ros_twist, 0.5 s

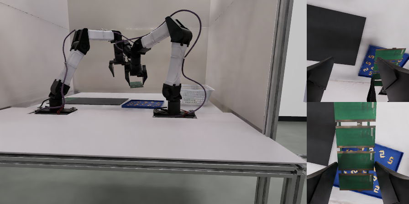R 247 -73 135, 70 13 -71, 22 -97 4, 79. L 358 51 184, 36 1 -93, 19 -98 6, 94. Camera -890 -273 226, 98 8 -18, 8 -100 0

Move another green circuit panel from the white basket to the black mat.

right_twist: {linear: {x: -0.007, y: 0.101, z: -0.014}, angular: {x: 0.00, y: -0.05, z: 0.04}}
right_gripper: {position: 0.073}
left_twist: {linear: {x: 0.001, y: 0.000, z: 0.002}, angular: {x: -0.01, y: 0.00, z: -0.01}}
left_gripper: {position: 0.094}
